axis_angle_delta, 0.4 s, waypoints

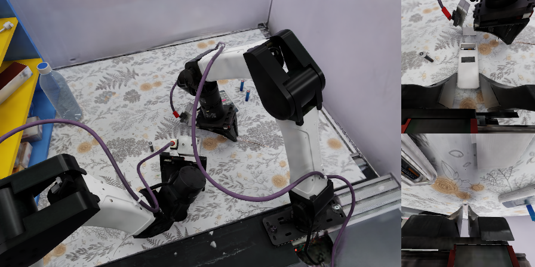R 281 -225 20, -17 -20 -97, 80 -60 -2, 12. L 227 -72 22, 85 -38 -37, -41 -91 0, 55. Camera -137 3 702, 55 -17 -82, -31 -95 0

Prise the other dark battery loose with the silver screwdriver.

right position: 0.6 1.0 6.5; rotation: 0.79 -0.58 0.19 5.5; gripper: 0.0
left position: 0.0 0.0 0.0; rotation: -0.39 -0.60 0.71 0.1; gripper: 4.0
